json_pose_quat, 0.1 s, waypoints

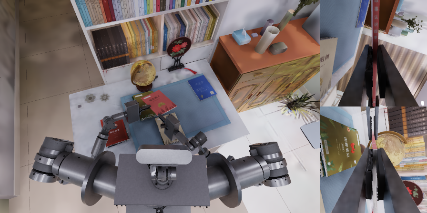R 389 6 209, 76 60 -23, 32 -4 95, 4. L 471 86 182, 44 -88 -15, 32 0 95, 5. Camera -146 24 1358, 47 -1 -88, 1 -100 2
{"right": {"position": [0.389, 0.006, 0.209], "rotation": [0.204, 0.421, 0.662, 0.586], "gripper": 0.004}, "left": {"position": [0.471, 0.086, 0.182], "rotation": [0.648, 0.706, 0.279, 0.057], "gripper": 0.005}}

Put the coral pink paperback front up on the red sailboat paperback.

{"right": {"rotation": [0.204, 0.421, 0.661, 0.587], "gripper": 0.018}, "left": {"position": [0.471, 0.086, 0.183], "rotation": [0.649, 0.706, 0.280, 0.054], "gripper": 0.000}}
